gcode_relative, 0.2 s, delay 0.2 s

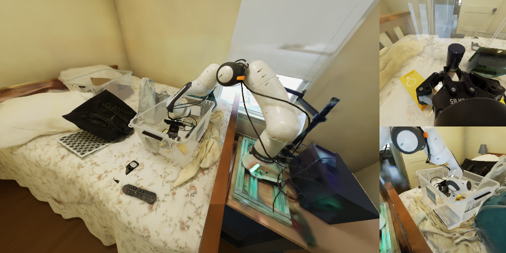R 561 123 48, -20 84 -51, 97 24 2, 35. Camera 223 556 679, 31 -72 -63, -89 -44 7

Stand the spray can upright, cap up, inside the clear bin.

G91 G1 X0.2 Y0.3 Z0.5 A0.0 B0.0 C0.0 S0.2
